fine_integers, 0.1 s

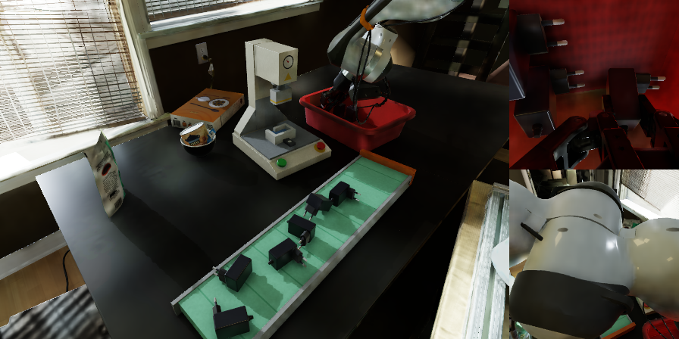R 618 -472 55, 49 -2 -87, 34 93 17, 28. Camera 191 502 535, 51 -63 -59, -80 -60 -4
61765,-47246,5489,5105,25816,1081,2785

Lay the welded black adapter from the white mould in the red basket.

61765,-47246,5489,5105,25816,1081,4155
